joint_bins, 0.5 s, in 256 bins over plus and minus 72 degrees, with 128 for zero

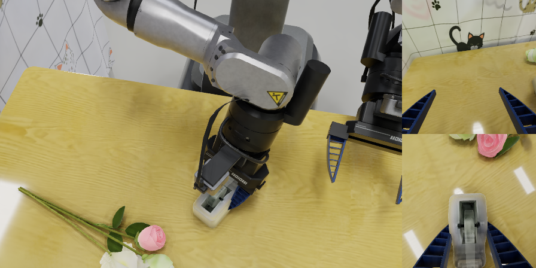R joints -58 -12 73 -78 -27 87 18, 368 -14 29, 36 -19 -92, -47 -89 0, 49. L joints 33 15 -9 -113 -62 -4 22, 337 226 121, 95 -15 -28, -15 -99 -1, 102. Camera 640 7 715, -50 -11 -86, -21 98 0

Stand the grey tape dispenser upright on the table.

128 129 128 129 128 128 129 166 128 128 128 128 128 128 128 216
